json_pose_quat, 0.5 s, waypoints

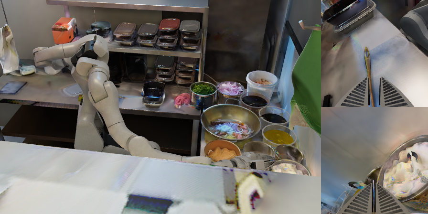R 774 -429 146, 92 30 -23, 2 -65 -76, 3. L 3 456 30, 70 -17 -69, -55 -75 -38, 21. Camera 105 -1482 1219, 11 82 -56, 99 -13 0
{"right": {"position": [0.774, -0.429, 0.146], "rotation": [0.355, -0.752, 0.226, -0.508], "gripper": 0.003}, "left": {"position": [0.003, 0.456, 0.030], "rotation": [0.061, -0.849, 0.352, -0.389], "gripper": 0.021}}

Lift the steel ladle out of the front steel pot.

{"right": {"position": [0.773, -0.433, 0.159], "rotation": [0.361, -0.748, 0.232, -0.507], "gripper": 0.000}, "left": {"position": [0.001, 0.455, 0.036], "rotation": [0.057, -0.850, 0.349, -0.390], "gripper": 0.022}}
